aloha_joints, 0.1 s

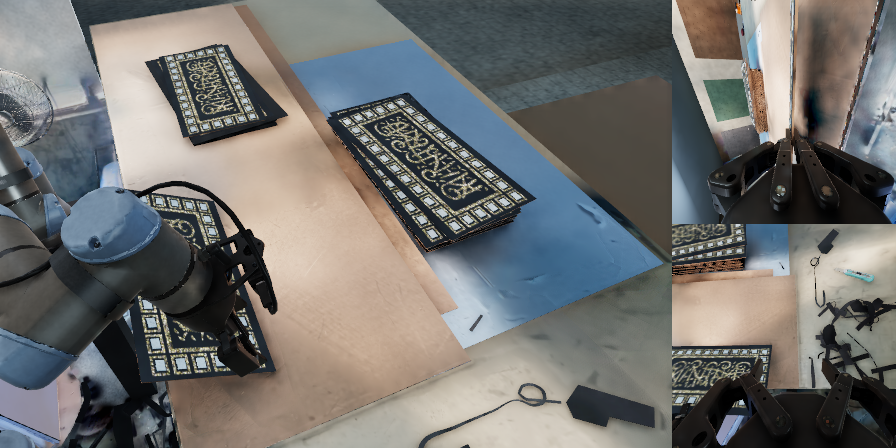R joints -65 -58 -121 -71 85 23, 384 -349 321, 35 6 -93, 1 -100 -6, 87. L joints -163 -99 -139 -23 152 14, 209 5 145, 87 19 -46, -47 0 -89, 6. Camera 355 -742 942, 26 64 -73, 93 -38 0
[-2.852, -1.732, -2.423, -0.406, 2.659, 0.248, 0.06, -1.140, -1.009, -2.106, -1.241, 1.480, 0.393, 1.00]

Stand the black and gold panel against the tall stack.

[-2.845, -1.720, -2.408, -0.464, 2.657, 0.217, 0.00, -1.140, -1.009, -2.106, -1.241, 1.480, 0.393, 1.00]
